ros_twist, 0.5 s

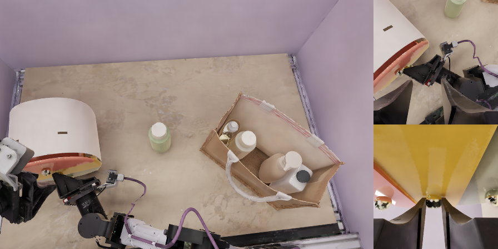R 248 325 137, 86 50 5, 0 9 -100, 22. L 207 267 345, 63 -38 -67, -50 -86 2, 40. Camera 139 2 852, 35 -6 -93, -2 -100 5

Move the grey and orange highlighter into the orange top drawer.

right_twist: {linear: {x: -0.020, y: -0.062, z: 0.000}, angular: {x: 0.00, y: 0.00, z: 0.33}}
right_gripper: {position: 0.000}
left_twist: {linear: {x: 0.000, y: 0.000, z: 0.000}, angular: {x: 0.00, y: 0.00, z: 0.00}}
left_gripper: {position: 0.040}
